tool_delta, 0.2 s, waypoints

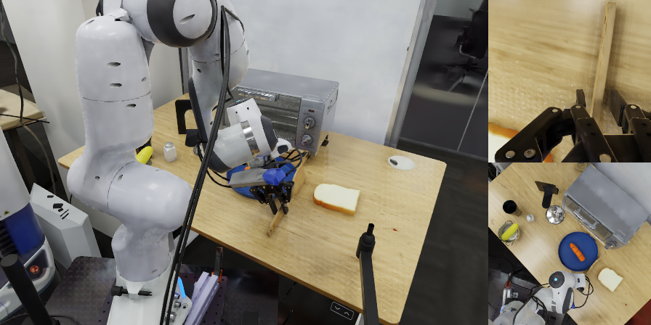R 103 707 802, 34 93 -16, -85 37 38, 32. Camera 736, 0 56 83, 100 0 0

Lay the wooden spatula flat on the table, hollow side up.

R494499507501500502499
